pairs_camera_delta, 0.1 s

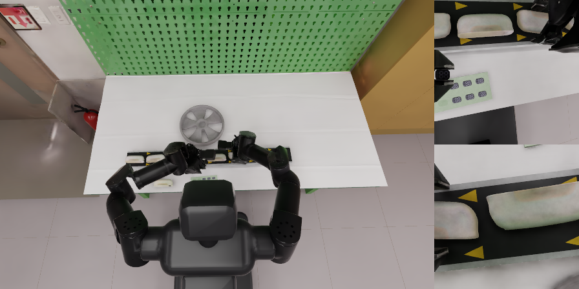R 115 76 1469, -7 40 91, 9 -91 40, 64. L -77 121 1339, 36 42 83, -10 90 -42, 12. Camera 1427, 1 -40 -92

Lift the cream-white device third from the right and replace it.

R: position x=+0 y=+0 z=+0 rotation rx=+0.0 ry=+0.0 rz=-0.1 grip=+1 | L: position x=+16 y=-33 z=-28 rotation rx=+0.3 ry=+6.9 rz=-0.8 grip=-12
